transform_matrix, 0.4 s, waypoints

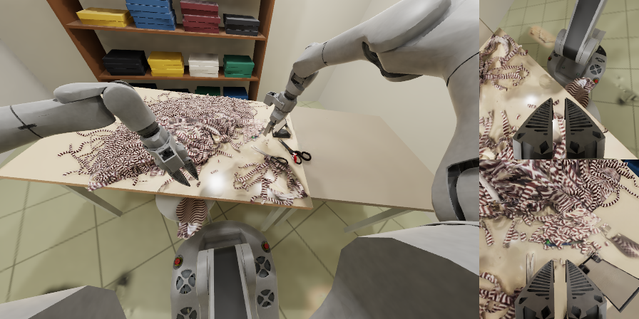R 644 -284 64, 15 14 -98, 66 -75 0, 29. L 365 111 77, -12 -31 -94, -51 83 -21, 30. Base. Head -10 51. Camera 47 13 592, 61 -16 -77, -15 -98 9
right matrix: 0.734 0.661 0.153 0.644 0.647 -0.750 0.137 -0.284 0.205 -0.002 -0.979 0.064; gripper: 0.029
left matrix: -0.853 -0.508 -0.117 0.365 -0.454 0.835 -0.311 0.111 0.256 -0.212 -0.943 0.077; gripper: 0.030
base: 0.000 0.000 0.000
head: -0.180 0.898

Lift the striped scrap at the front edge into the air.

right gripper: 0.031
left matrix: -0.989 -0.117 -0.087 0.377 -0.102 0.981 -0.164 0.107 0.105 -0.154 -0.983 0.072
